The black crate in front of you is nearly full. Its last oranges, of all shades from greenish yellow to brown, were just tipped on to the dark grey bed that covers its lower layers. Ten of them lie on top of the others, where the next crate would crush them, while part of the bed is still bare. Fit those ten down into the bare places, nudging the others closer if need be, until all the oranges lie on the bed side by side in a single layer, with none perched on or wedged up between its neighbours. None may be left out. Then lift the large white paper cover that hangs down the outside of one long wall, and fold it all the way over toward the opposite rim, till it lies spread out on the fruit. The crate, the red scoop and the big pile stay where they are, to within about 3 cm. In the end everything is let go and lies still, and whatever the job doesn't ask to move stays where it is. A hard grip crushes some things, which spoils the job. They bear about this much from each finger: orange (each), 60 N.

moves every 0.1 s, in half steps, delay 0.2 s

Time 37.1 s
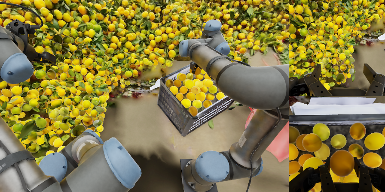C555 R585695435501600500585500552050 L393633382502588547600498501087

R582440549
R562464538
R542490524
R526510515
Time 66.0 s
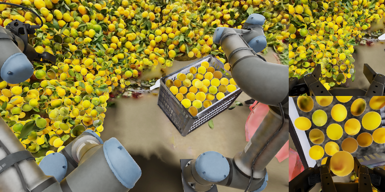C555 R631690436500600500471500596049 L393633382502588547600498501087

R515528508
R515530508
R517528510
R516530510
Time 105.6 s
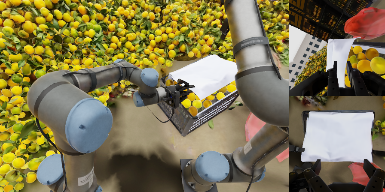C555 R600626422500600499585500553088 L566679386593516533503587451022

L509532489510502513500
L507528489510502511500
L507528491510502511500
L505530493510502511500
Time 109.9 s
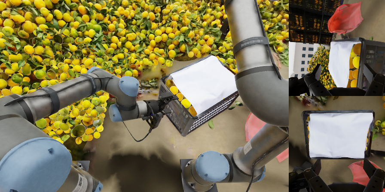C555 R600626422500600499585500553088 L539678361589532534476594474087

done
